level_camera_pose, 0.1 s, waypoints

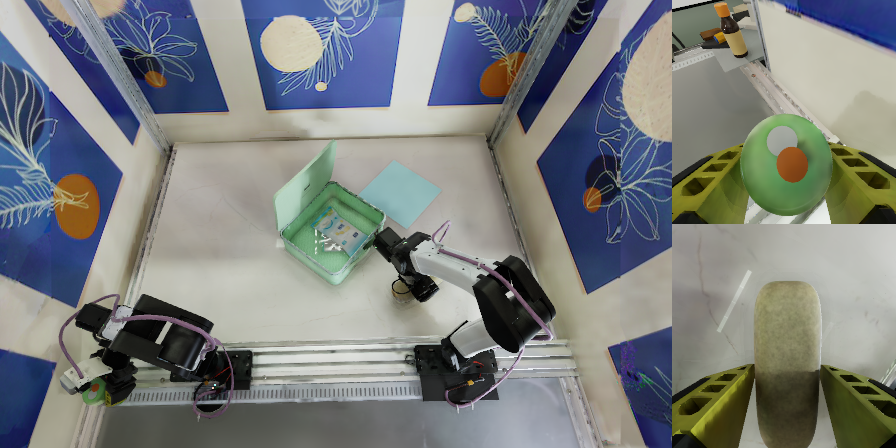R 206 933 358, 31 94 15, 51 -4 -86, 62. L -562 902 77, -44 55 -71, -84 3 55, 55. Camera 971, -2 86 50, 100 2 0
R551733340531594515551496414062 L360725269456555429416503555055

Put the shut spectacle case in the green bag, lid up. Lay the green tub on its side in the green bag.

R550723341528594518551501414021 L358715269454553429416499554014
